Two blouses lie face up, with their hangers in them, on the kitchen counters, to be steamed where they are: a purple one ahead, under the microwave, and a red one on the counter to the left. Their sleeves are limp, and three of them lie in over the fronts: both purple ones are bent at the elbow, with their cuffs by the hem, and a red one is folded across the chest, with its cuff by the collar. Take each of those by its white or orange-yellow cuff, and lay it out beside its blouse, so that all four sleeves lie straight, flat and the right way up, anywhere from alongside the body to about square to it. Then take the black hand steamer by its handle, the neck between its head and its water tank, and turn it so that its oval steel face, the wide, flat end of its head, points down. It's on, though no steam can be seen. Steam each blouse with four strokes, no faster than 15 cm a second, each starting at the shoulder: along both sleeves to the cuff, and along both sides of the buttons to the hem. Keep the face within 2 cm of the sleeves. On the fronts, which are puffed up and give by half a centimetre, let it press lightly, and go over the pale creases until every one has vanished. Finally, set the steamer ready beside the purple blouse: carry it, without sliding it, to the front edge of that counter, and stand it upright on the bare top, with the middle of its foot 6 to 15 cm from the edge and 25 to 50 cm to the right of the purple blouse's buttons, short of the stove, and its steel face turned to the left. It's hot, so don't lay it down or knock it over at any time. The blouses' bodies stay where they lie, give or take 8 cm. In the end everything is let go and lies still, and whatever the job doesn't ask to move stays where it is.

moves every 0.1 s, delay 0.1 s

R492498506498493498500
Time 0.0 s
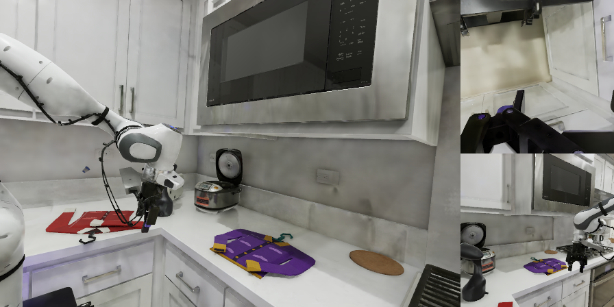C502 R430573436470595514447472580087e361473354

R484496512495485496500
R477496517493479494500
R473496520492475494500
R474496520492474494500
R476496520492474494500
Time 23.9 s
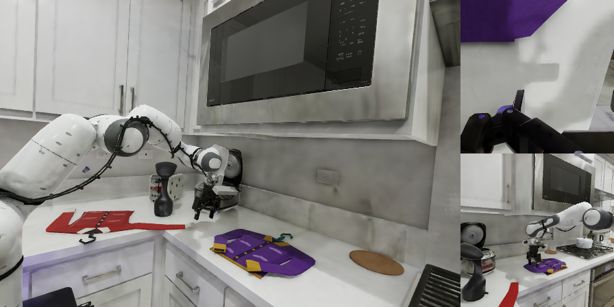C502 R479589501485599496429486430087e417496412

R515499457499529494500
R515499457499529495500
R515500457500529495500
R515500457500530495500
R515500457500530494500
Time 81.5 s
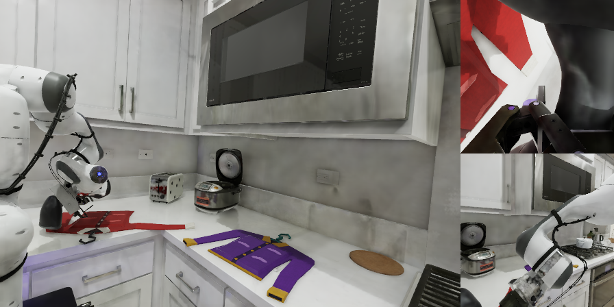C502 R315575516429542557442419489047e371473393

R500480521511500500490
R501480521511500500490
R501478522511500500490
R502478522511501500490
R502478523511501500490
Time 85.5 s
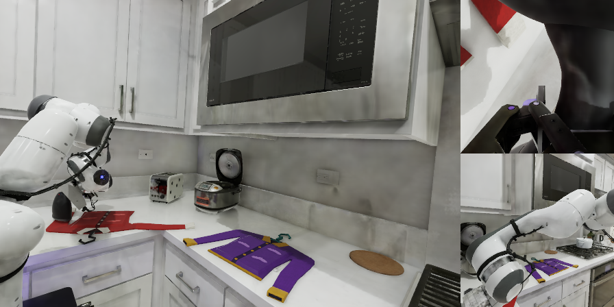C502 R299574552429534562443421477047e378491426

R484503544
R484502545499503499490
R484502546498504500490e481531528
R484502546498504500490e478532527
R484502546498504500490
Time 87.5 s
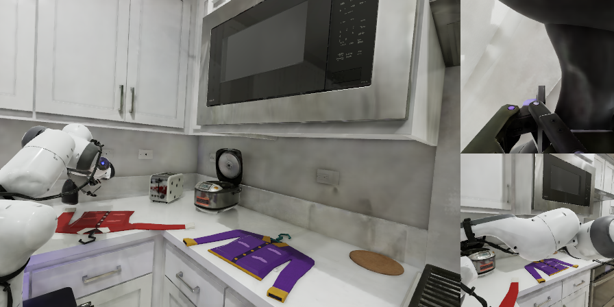C502 R285565585432537564441422482047e359513442

R503501503
R502501503
R502500502
R501500502
hold
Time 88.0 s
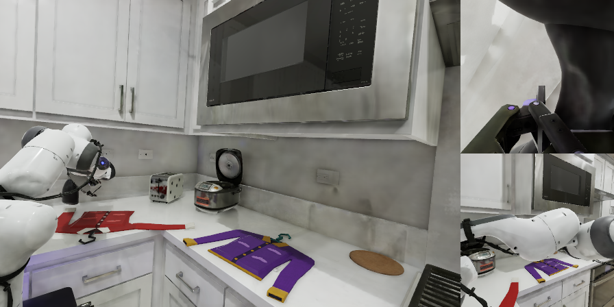C502 R286566586433537565440422483047e359513442

hold
hold
hold
R509495490
R518490480501502500490
R518489477
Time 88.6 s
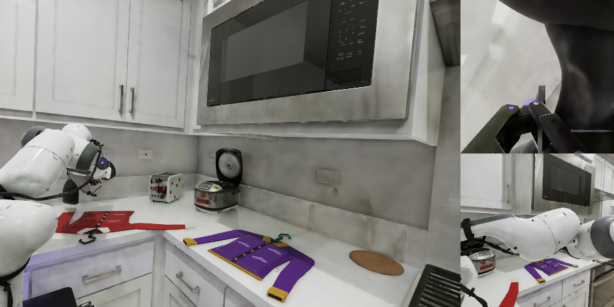C502 R287565586435537566440422484047e361511441

R524490466
R528493456501500499490
R531496449501500498490
R533498444502500498490
R534498441502500497490
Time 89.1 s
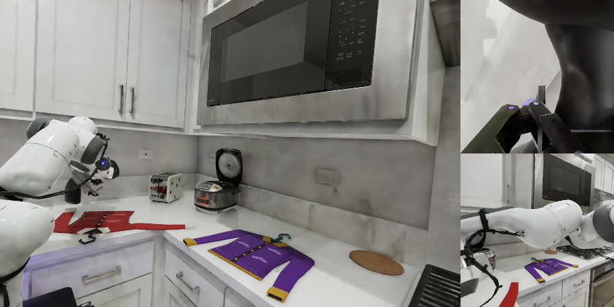C502 R296562578437534570441420486047e368503436

R533498440502499497490
R532496440502499497490
R531495439503499498490
R531494440503499499490
R532493440504499499490
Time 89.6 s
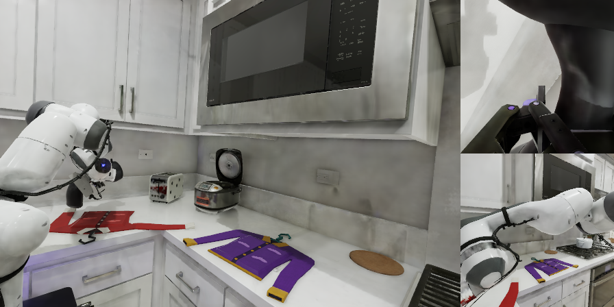C502 R308563564440535572439421488047e375491425

R533493440504500499490
R534493441504500499490
R534492441504501499490
R534492441504501499490
R534492442505502499490
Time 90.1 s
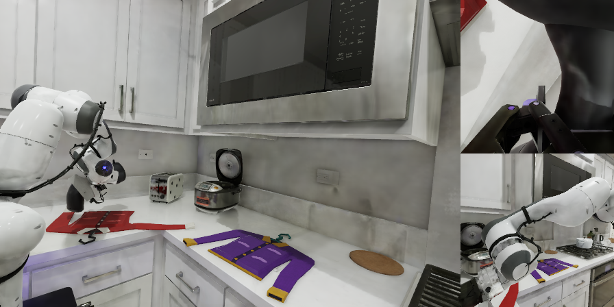C502 R319563550441534573439422488047e376481411

R535492442505502499490
R536492442505502499490
R537492444505503499490
R537495447505503500490
R534498452505503501490
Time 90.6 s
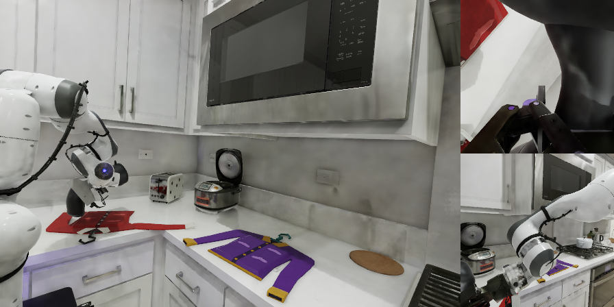C502 R330563535443533575438423487047e373474397

R529499457505503501490
R522498467504503501490
R517501474504503501490
R514502480505502501490
R513503483505502501490
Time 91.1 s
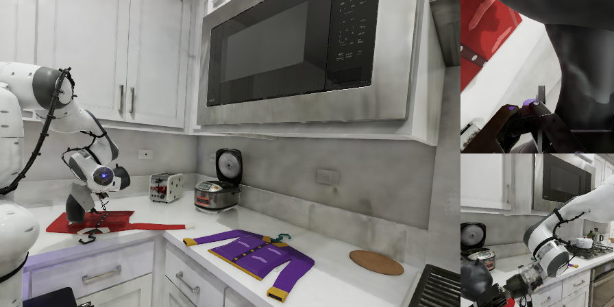C502 R336566526444533576438423488047e370472389

R513502486505502500490
R512501489505502500490
R510500492505502500490
R509501493505502500490
R509503494505502501490
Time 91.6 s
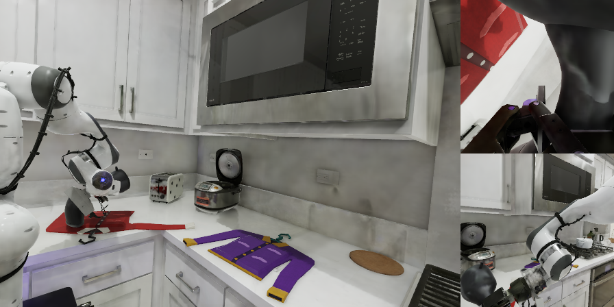C502 R337569524444533576438423488047e371472388

R508505494504501501490
R508504495504501501490
R509501496504501501490
R509499497504502501490
R509497497504502501490
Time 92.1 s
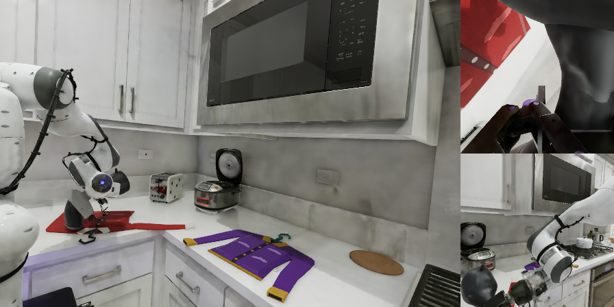C502 R337571523444533576438423488047e371472389

R508496497504502500490
R508496497505501500490
R507497496504501500490
R505497495
R503498496
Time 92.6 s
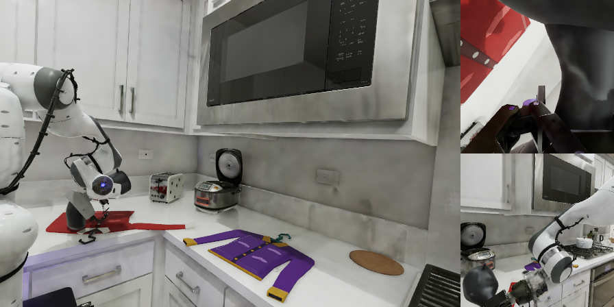C502 R339571523445530578438423486047e371472389

R499496496
R498496497
R498496498
R498498499
hold
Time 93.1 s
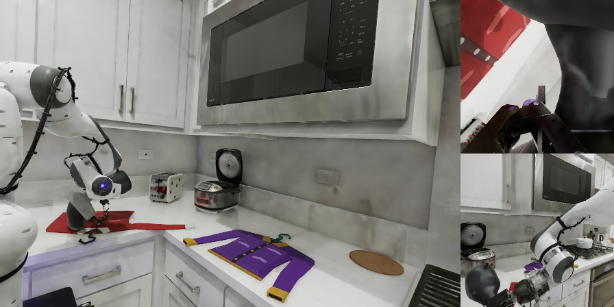C502 R339570522445529578437424485047e371472388

hold
hold
hold
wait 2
R498501507
R496501514501500501490
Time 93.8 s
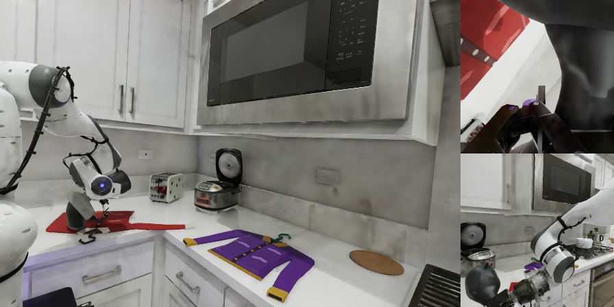C502 R339570522445529578438423485047e371472388

R494501520
R492501526502500500490
R492502531503500500490
R492503533504500499490
R492505534504500498490
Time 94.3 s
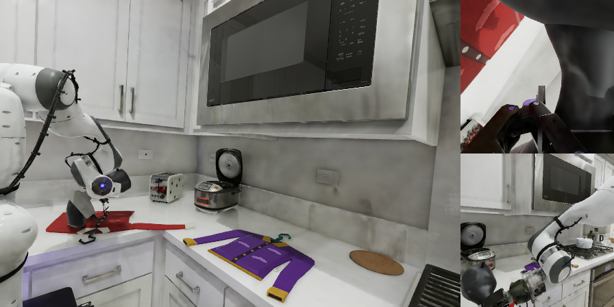C502 R337568527445526579440422483047e373473392

R491506534504500498490
R491507535503500498490
R491508536
R491508537501501497490
R491508537500501497490
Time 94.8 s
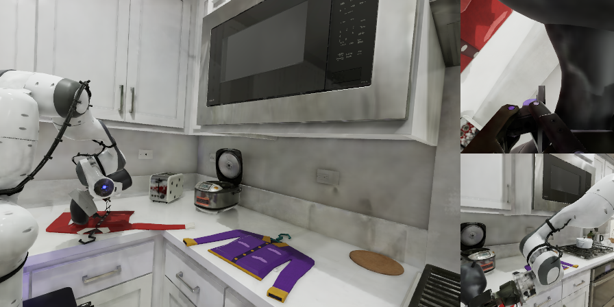C502 R334568536445522580440422480047e376475400

R491508537500501497490
R491509537
R492509536
R493510533
R494511529500500497490
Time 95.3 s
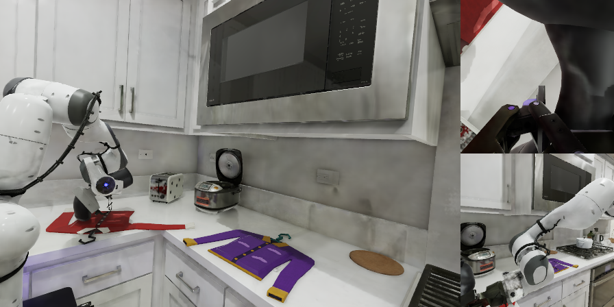C502 R332567545445522581440422481047e379479407

R496511523500500497490
R497512520500500496490
R497512518500500496490
R497511518500500496490
R496510518500500496490
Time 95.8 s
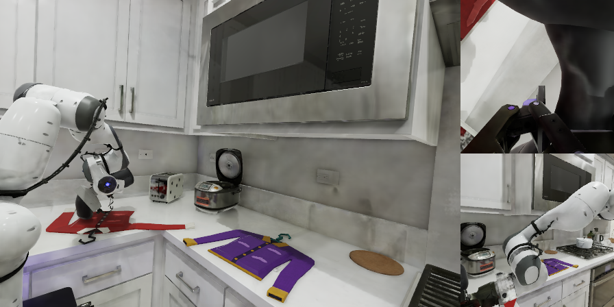C502 R330567550445522581440422481047e380481412

R496510518500500496490
R496511516500500496490
R497512513500500496490
R498512510500500496490
R499512509500500496490
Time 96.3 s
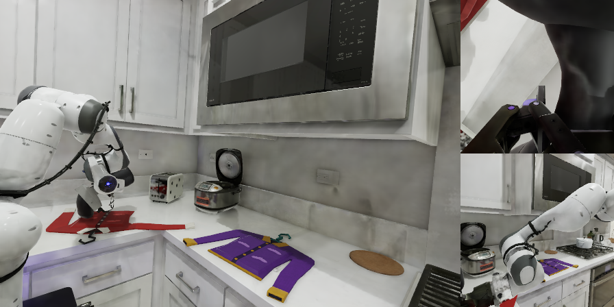C502 R329567553445521581440422480047e381483414

R500511508500500496490
R499511508500500496490
R499510507
R499507505
R499504503
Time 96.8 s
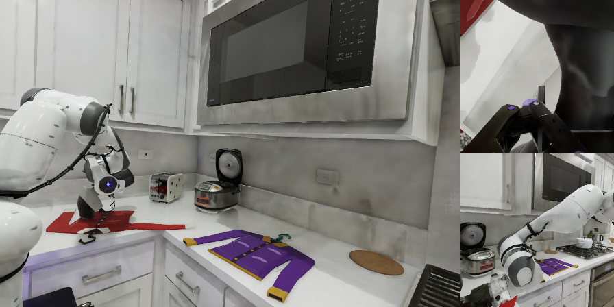C502 R329570555446523581438424480047e381484416

hold
hold
R501499498
R501499498
R500499498
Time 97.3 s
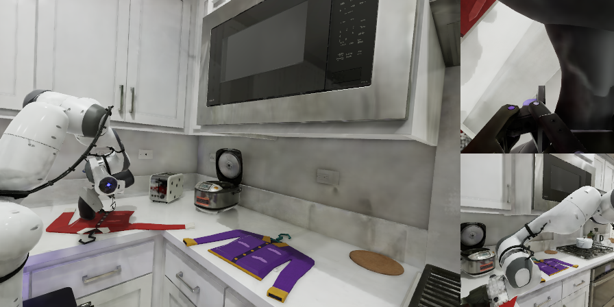C502 R329570555446523581438424480047e381485417

R500500498
R500501498
R500501498
R500501498
R500501498
R500501498
R500501498
R500501498
R500501498
R500501498
R500502498
R500503498
R500502498
R500502498
R500502498
R500502498
R500502498
hold
hold
hold
R500499499
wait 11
R500498500
R500497500
R500497500
R500498500
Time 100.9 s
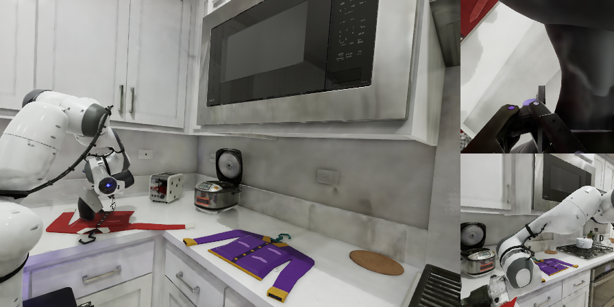C502 R329570555446523581437425480047e381485417

R500498500
hold
R500498501
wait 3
R499499505
R498500509
R497501513
R496501517499500501490
R495501521
R494503524
R494504526
R494506527
R494506527
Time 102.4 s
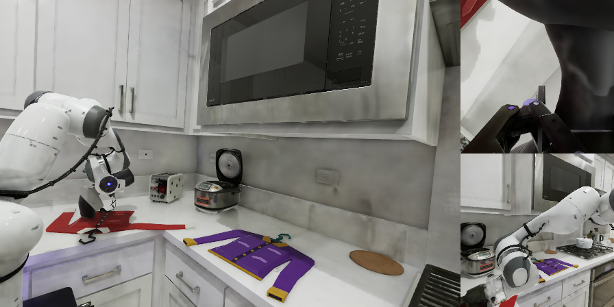C502 R328569558446522581438425479047e381486419

R495506528498502501490
R495506528
R495506527
R495507527
R496507527
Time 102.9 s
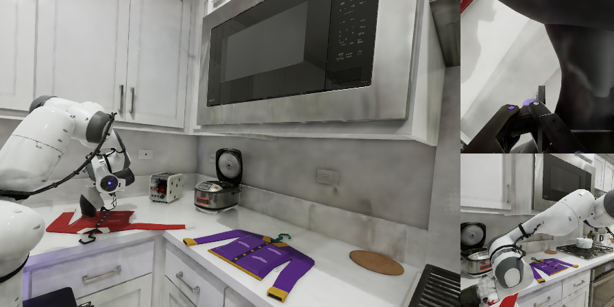C502 R326569564446522581438424480047e381489423

R496507527
R496508527
R496508527
R495508527
R495508527
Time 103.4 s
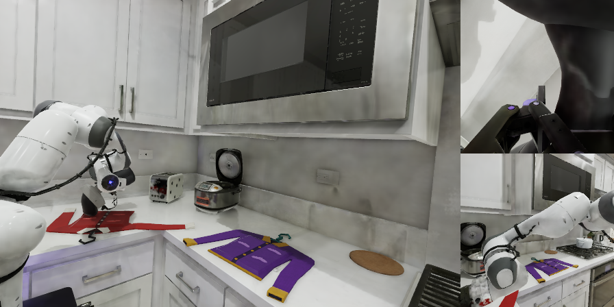C502 R325569569446522581438424480047e381492426

R496508527
R496508527
R496509527
R496509527
R496509527499502500490
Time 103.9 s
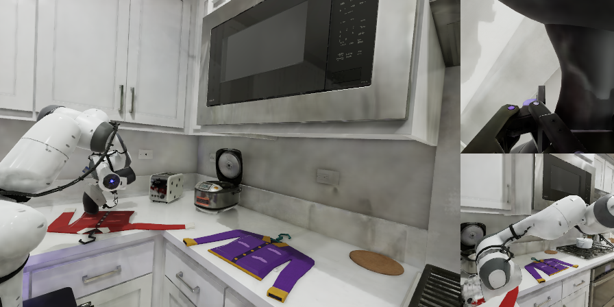C502 R323568574446522581438424480047e380496430

R497510527
R497510527498503500490
R497510527498502500490
R497510527
R497510527498502500490
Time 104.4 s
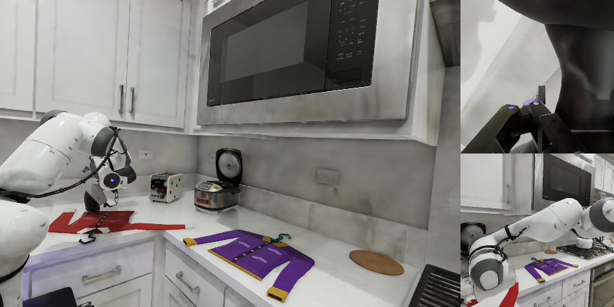C502 R322568579447522582438424480047e379499434

R498511526498503500490
R498512526499503500490
R497512526499503500490
R498512526498503500490
R498512526498503499490
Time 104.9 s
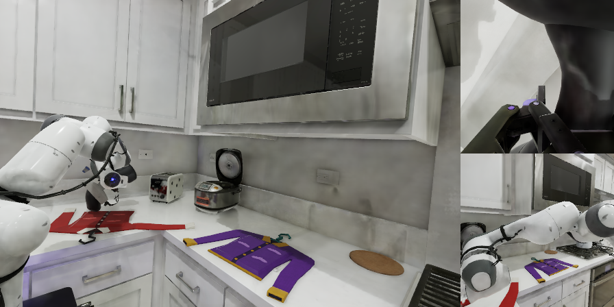C502 R321568584448522583438424481047e377503437

R498512526498503499490
R498512527
R499491522
R501471518
R502473514
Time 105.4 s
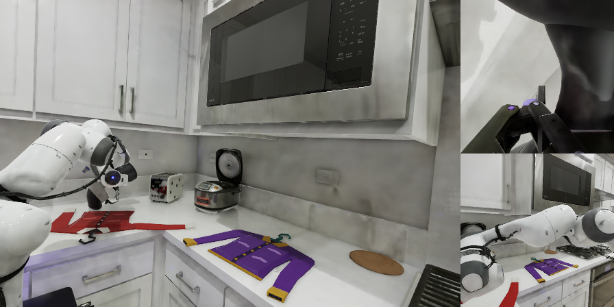C502 R320565589449523583437424482047e375506439

R502482511
R502496508
R502507506
R503512506
R502512506
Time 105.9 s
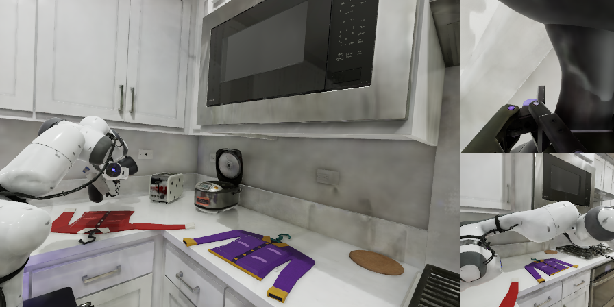C502 R320558591449522583437424482047e374506439

R501510506e494507505
R500507506
R500504506
R500500504
R502498503
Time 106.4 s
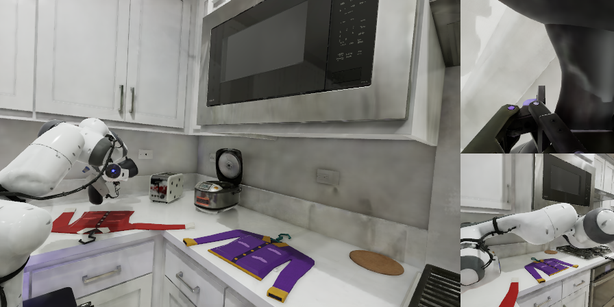C502 R320561592450524583437424484047e373507440

R502498501
R502499500
hold
hold
R499500498
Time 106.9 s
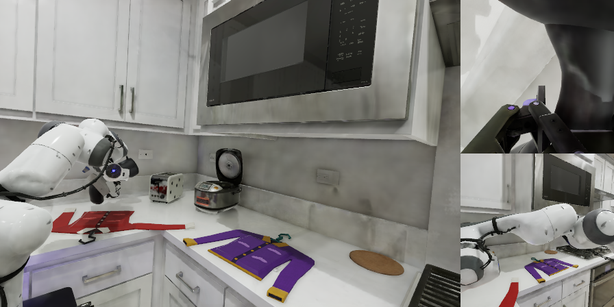C502 R320560592450524584437424484047e373507439

R499500498
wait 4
R505500484
R508500469499499500490
R512500455
R511497460
R513494454501497499490
R513494449501497499490
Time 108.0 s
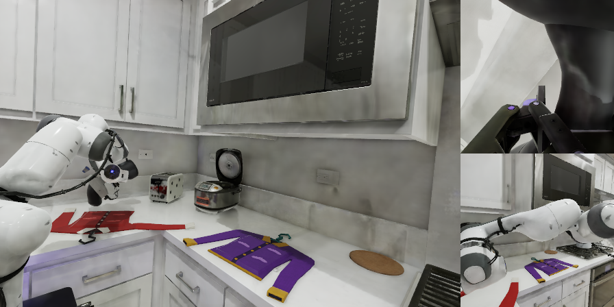C502 R323562585451526583437423487047e375501434

R512494442500497499490
R509495451
R509494449501497499490
R509493447502497500490
R511494442501497500490
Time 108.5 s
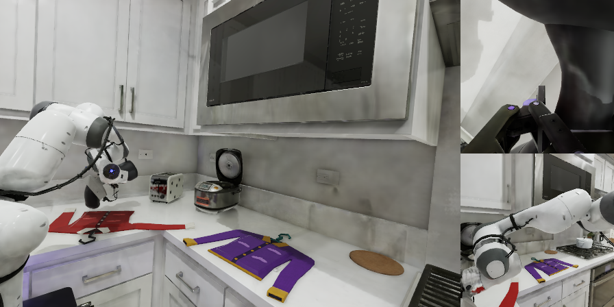C502 R327562571449528582437423487047e378491425

R509494452
R510493450
R510492448
R511492443501498501490
R509492453
